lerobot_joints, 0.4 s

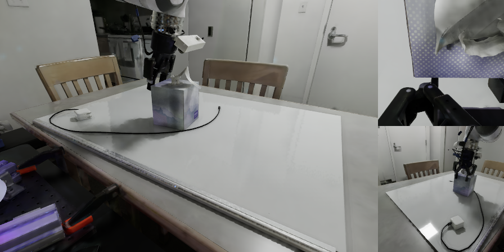R joints -59 32 60 -131 -20 142 -90, 514 62 120, -6 26 -96, -98 -20 0, 66. Camera 35 -431 302, 72 54 -44, 60 -80 -1
{"j1.pos": -59.5, "j2.pos": 32.1, "j3.pos": 59.7, "j4.pos": -130.7, "j5.pos": -19.9, "j6.pos": 141.7, "j7.pos": -89.6, "grip.pos": 75}

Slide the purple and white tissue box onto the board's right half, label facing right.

{"j1.pos": -62.4, "j2.pos": 32.9, "j3.pos": 58.2, "j4.pos": -128.1, "j5.pos": -19.7, "j6.pos": 138.8, "j7.pos": -95.6, "grip.pos": 75}
